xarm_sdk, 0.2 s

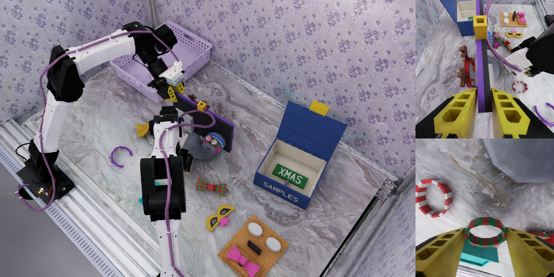R 284 -8 39, 1 0 -100, 51 -86 1, 61. L 431 112 176, 1 -70 -71, -100 -3 2, 18. Camera -68 -481 1057, 42 38 -82, 67 -74 -1
right.set_servo_cartesian([284.3, -7.9, 38.7, 179.6, -0.6, 30.8])
right.set_gripper_position(554)
left.set_servo_cartesian([430.6, 111.8, 175.6, 178.3, -44.8, -87.1])
left.set_gripper_position(166)

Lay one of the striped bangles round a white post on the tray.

right.set_servo_cartesian([285.1, -7.5, 49.5, 179.8, -2.1, 30.8])
right.set_gripper_position(183)
left.set_servo_cartesian([430.9, 111.7, 175.7, 178.4, -44.8, -87.1])
left.set_gripper_position(163)
